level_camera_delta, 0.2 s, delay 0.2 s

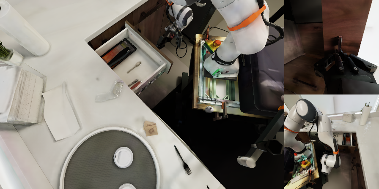R 96 857 611, -71 26 -66, -20 -97 -17, 13. Camera 737, 0 96 29, 100 0 0

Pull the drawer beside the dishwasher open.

R526497525500500502487
